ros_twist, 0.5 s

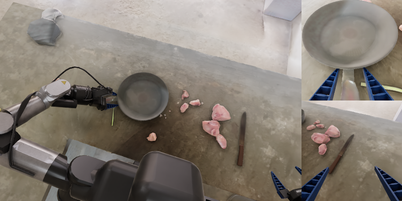R 237 -513 159, 70 38 -60, 47 -88 -1, 101. L 344 280 37, 32 -69 -65, -91 -42 0, 51. Camera 135 25 931, 28 9 -96, 30 -95 0

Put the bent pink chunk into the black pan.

right_twist: {linear: {x: 0.000, y: 0.000, z: 0.000}, angular: {x: 0.00, y: 0.00, z: 0.00}}
right_gripper: {position: 0.100}
left_twist: {linear: {x: 0.033, y: 0.015, z: 0.169}, angular: {x: 0.13, y: 0.06, z: 0.08}}
left_gripper: {position: 0.032}
